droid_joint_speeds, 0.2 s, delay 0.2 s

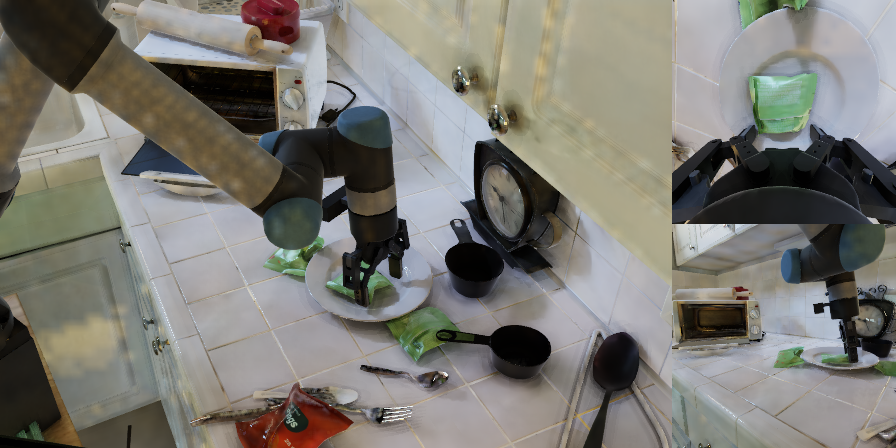R joints -232 -56 100 -139 -98 -143, 476 -447 29, -6 -17 -98, 100 1 -6, 85. Camera -287 -983 903, 60 50 -62, 63 -78 -1

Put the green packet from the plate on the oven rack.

[0.00, 0.00, 0.01, -0.01, 0.00, 0.00, 0.00]
